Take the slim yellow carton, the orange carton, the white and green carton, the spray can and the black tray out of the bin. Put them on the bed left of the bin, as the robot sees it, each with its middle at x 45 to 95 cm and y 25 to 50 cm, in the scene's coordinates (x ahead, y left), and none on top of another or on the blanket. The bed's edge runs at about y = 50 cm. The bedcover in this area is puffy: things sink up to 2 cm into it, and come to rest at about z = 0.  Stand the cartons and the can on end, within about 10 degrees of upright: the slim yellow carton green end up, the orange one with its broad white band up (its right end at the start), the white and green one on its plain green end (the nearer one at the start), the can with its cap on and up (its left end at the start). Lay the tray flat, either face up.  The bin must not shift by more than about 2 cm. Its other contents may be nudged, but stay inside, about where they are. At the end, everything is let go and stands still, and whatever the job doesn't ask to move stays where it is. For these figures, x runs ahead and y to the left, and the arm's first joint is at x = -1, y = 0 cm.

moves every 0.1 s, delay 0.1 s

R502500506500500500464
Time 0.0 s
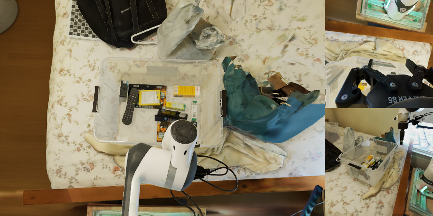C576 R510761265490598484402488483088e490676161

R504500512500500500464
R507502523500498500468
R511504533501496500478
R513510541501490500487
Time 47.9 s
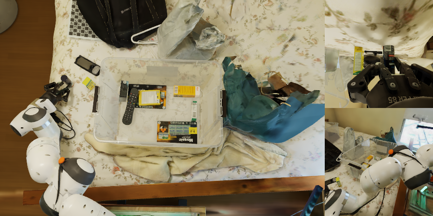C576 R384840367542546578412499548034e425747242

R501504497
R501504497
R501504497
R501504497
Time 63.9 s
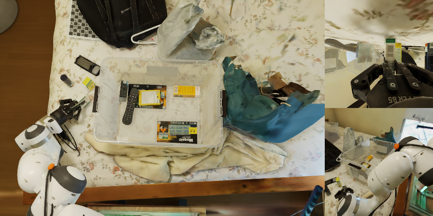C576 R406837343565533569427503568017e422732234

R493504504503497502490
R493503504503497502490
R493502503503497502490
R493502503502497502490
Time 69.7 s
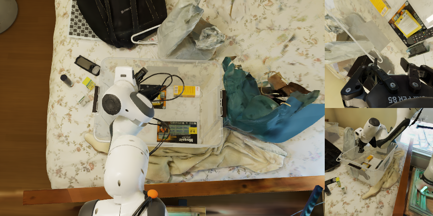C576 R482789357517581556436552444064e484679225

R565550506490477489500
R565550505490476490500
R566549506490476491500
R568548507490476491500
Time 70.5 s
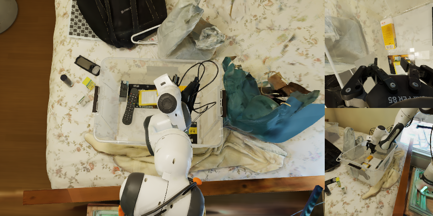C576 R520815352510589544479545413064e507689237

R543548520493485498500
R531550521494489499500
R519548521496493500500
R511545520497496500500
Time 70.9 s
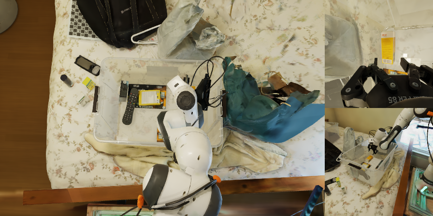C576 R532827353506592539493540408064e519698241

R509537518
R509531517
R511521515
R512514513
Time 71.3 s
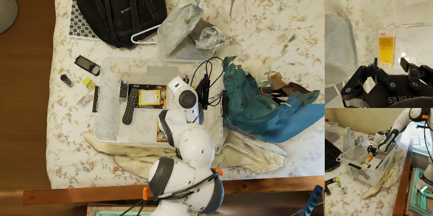C576 R531837355503593537494538408064e522705246

R512509512500499497500
R513507511500499497500
R512507510
R512507509
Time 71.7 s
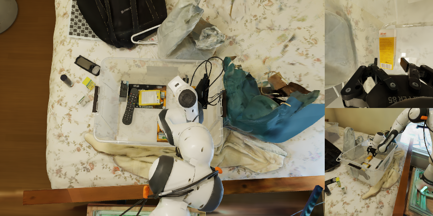C576 R532838356504593537494538408064e522706247

R510507508
R507506506
R504504504
R501501501
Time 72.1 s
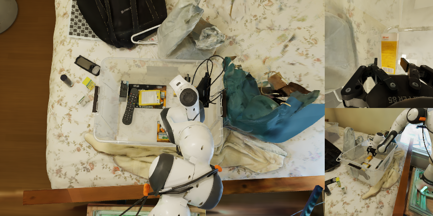C576 R534839358505592538496538408064e522708248

hold
R500498498
R500498497
R500498497
R500498497
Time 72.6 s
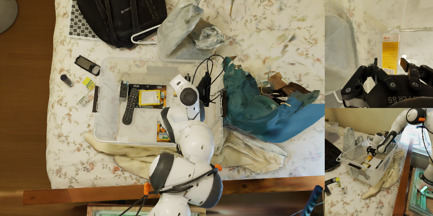C576 R535840359505592538496538408064e523709249

R499498497
R499498498
R499497498
R499497498
R499497498
R499498498
R499499498
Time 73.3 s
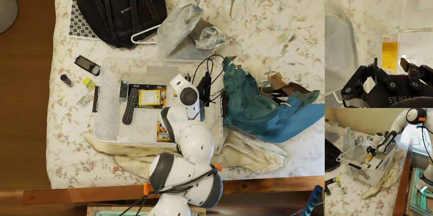C576 R535840359506593537496538407064e523709249

R498500498
R498500498
R498500498
R499500498
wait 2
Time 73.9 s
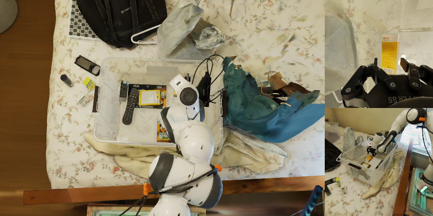C576 R535840358506593537496537407064e522709249

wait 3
R500507502
R501514505501499500500
R501521507501498500500
R502529510501497500500
R503532512501497500500
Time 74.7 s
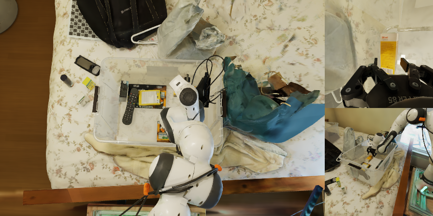C576 R534841358505593536496537407064e523709249

R504533515502497500500
R505530515503497499500
R504527515503498499500
R504522514503498499500
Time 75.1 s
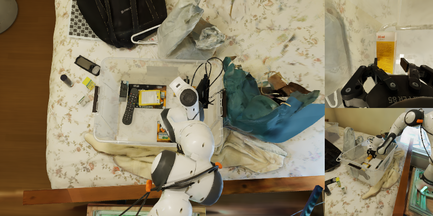C576 R534848357504594535497535406064e524713251

R503519513503498499500
R503514513504498499500
R504511512504498498500
R504510512503498498500
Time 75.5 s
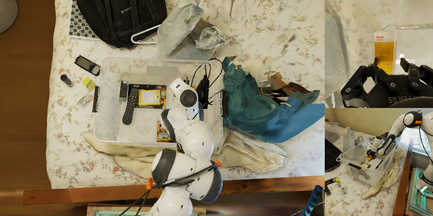C576 R534851358504594535497535406064e524716252

R503510511503498499500
R503510511503498499500
R503510511503499499500
R503509508502499499460
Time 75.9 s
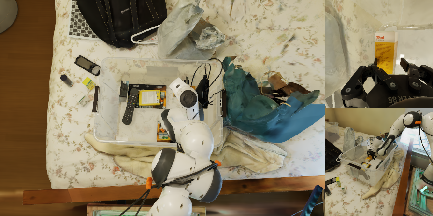C576 R534851358504593536498536407064e524716253

R502507504501499499460
R501507499500500500460
R501510495498500500460
R501512494498500500460
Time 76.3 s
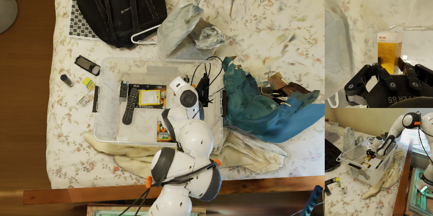C576 R534850361504592540499540408047e524717253

R501512493498500500460
R501512493498500500460
R500512493498500500460
R500512493
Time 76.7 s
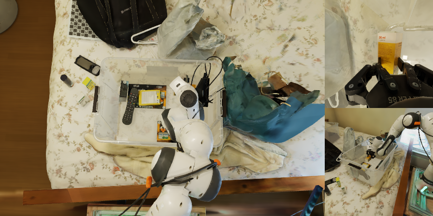C576 R534850362504592540499540408046e524717253

R500513493
R500505492498500500518
R500498491497500500518
R500498491497500500518
R500497493498500500512
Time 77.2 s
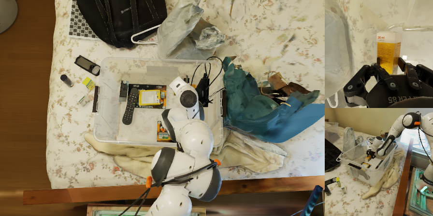C576 R534850361504592539499539408057e524717253

R500494496
R500493497
R500493497
R500493497
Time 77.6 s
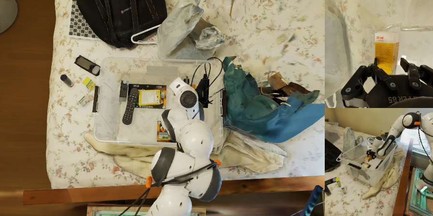C576 R534851360504592538499538408064e524717253

R500493497
R500493497
R500494497
R499495497
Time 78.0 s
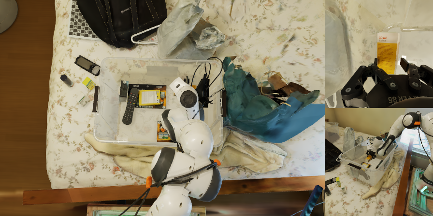C576 R535850360505592539499539408064e524717253

R499498496
R499500496
R499503496
R499504496
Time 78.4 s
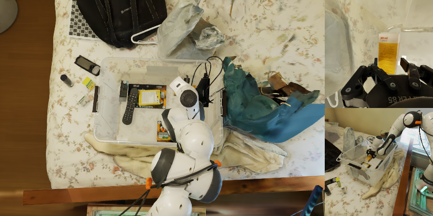C576 R535848360505592538499539408064e524715252

R499503498
R499502499
hold
hold
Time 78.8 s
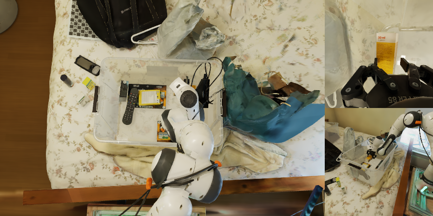C576 R534849359504593538499538407064e524715252

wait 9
R500501500
R500502498
R501504495499500500500
R501507492
R502508491498500500500
R503508491
R504506490497501500500
R504505488496500500500
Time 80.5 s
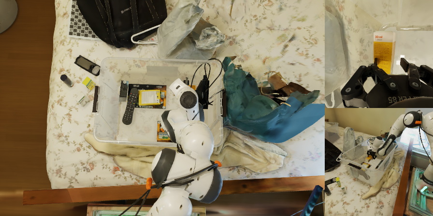C576 R534850357504593537499537407064e524715252

R504504484494500500500
R503502480493500500500
R502501476492501500500
R501501472491501501500
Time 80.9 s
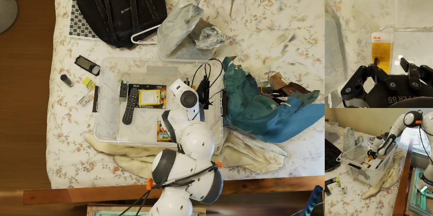C576 R535851356504594533499534406064e524715252

R500501472492500501500
R499501472492500501500
R499501475493500501500
R499500479494500501500
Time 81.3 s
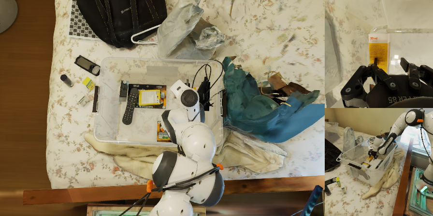C576 R535850351505596528499528404064e525712250

R499496484496500501500
R499493489497500501500
R499490494
R500487499
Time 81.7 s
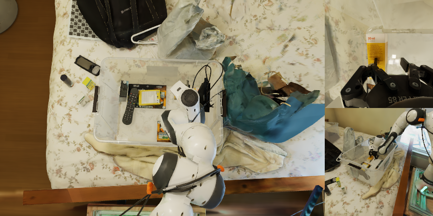C576 R535849348504597525499525403064e525711249

R500487502
R501488503
R501491502
R502495501
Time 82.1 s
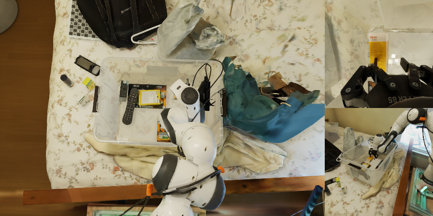C576 R534847349504597524499524403064e525709248

R502497501
R503498500
R503498500
R503498501
R502498501
R502498501
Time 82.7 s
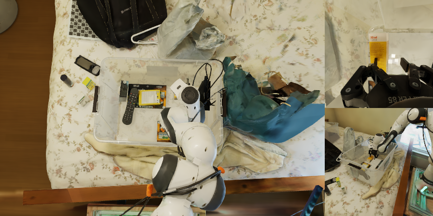C576 R535846349504597524499524403064e525709247

R501498501
hold
hold
hold
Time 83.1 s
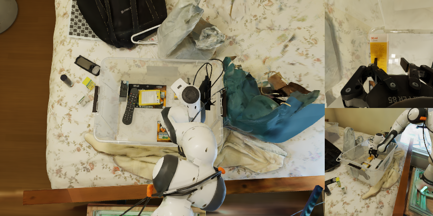C576 R535845349504597524499524403064e525709247

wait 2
R500501502
R500502503501499500500
R500502507502499500500
R500502512
R499503516503499500500
R499505519504499500500
R498509519504498500500
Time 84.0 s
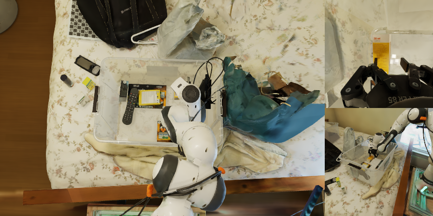C576 R536844351504597525500525403064e525709247

R498513519504498500500
R498516518504498500500
R498518516503499501500
R499519514503499500500
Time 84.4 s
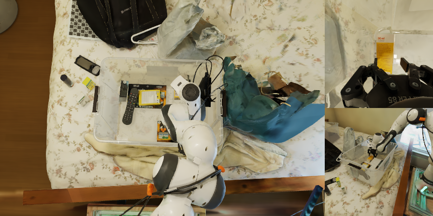C576 R535845353504597526501526403064e525711248

R499520512503499500500
R499520511503499500500
R499521510503499500500
R500520509503499499500
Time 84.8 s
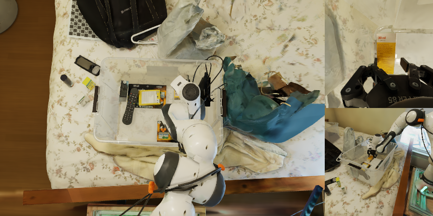C576 R535848354503597526501526403064e526713250

R501519509503499499500
R501516508504499499500
R501514508503499499500
R501513507503499499500
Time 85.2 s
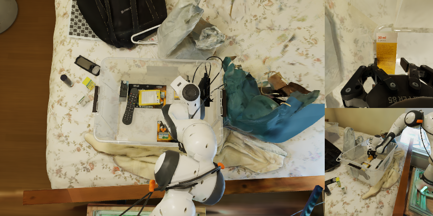C576 R535851355502597526500526403064e526715251

R501511507503499498500
R501510507503499498500
R501510506503499498500
R501508505503500499460
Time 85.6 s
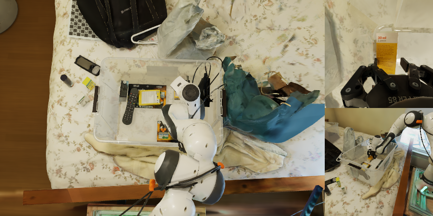C576 R535851355502596526501526403064e526716251

R501507502503500499460
R501505501502500499460
R501503500501500499460
R501503499501500499460
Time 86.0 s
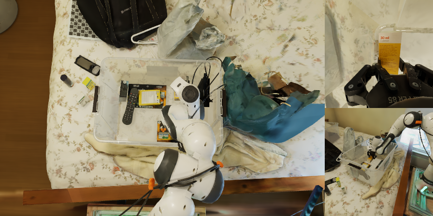C576 R535852356503596528501528404048e525717252

R500503499500500499460
R500503499500500499460
R500503499
R501503499
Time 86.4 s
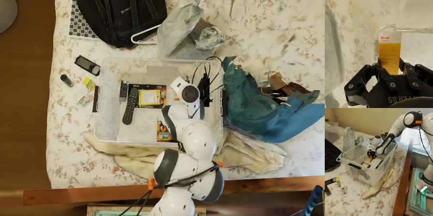C576 R535852356503596528502528404048e525717252

R501504498
R501504498
R501504498
R501497497
R501491496
R501480495
R501469493
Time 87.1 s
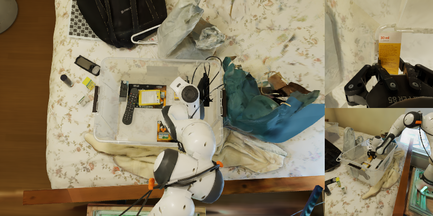C576 R535852356503596528503528404048e525716252

R500454490
R497444486
R485435482498500498490
R475431480498499496490
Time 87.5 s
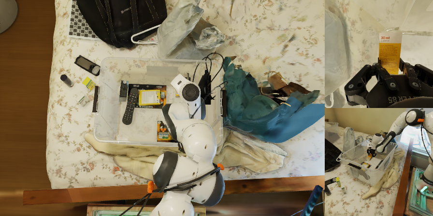C576 R536843358504595531503531405047e524711249

R459430481497498492490
R447431481497497489490
R439434483498496486490
R438436483498496484490
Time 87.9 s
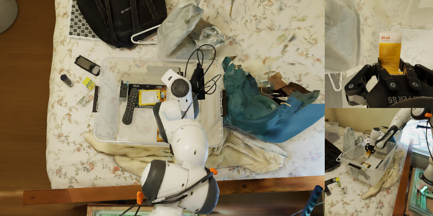C576 R525825359509594533510532406047e516699244

R442438482499497483490
R446438483500497483490
R449439483502497482490
R450440484502497482490
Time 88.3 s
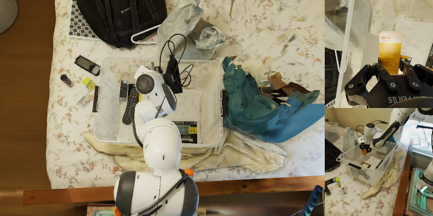C576 R504809359521591535522530407047e501689239

R450440484503496482490
R449441485504496483490
R449441485505496483490
R449442485505496483490
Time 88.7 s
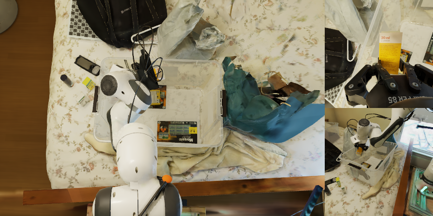C576 R486793358532586541534530411047e490683232

R448443486505496483490
R446444488506496482490
R443446491507496482490
R441449493508496482490
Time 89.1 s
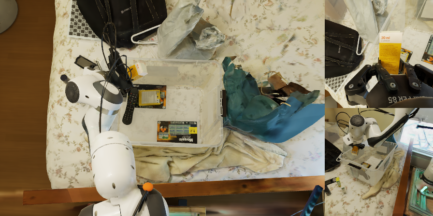C576 R468778356542577548545528415046e482679226

R437457493509495483490
R435463494509495483490
R432475494510495483490
R429486496510494483490
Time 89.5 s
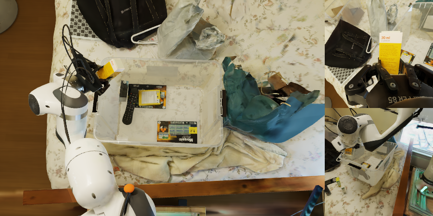C576 R447766354550564558557526422046e475679224

R427502498510494483490
R427514499510494483490
R432529500510495483490
R435538500510495484490
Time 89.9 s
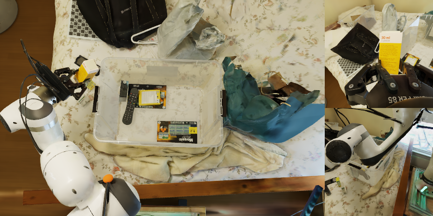C576 R425765351554548569569522431046e465684228

R441548500510495485490
R445553500510495485490
R451556500511495485490
R454558500511495485490
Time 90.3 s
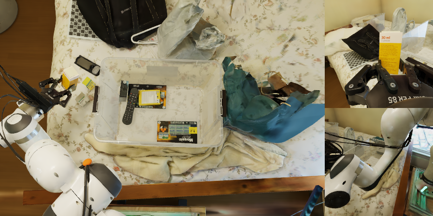C576 R406780348554533577578515439046e452696236

R457560498511495486490
R458560497512495486490
R460560496512495486490
R461560495512495486490
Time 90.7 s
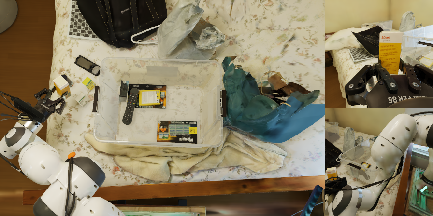C576 R392799346550517585585508448046e438712240

R468554496510496489490
R474549497509497491490
R482540500508499494490
R488533502507500496490
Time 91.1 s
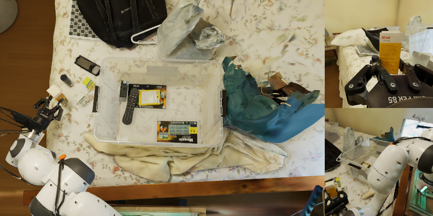C576 R382817342544505589590500456046e427731240

R494527503506502498490
R497523503505502499490
R500519503504503500490
R502517503503503500490
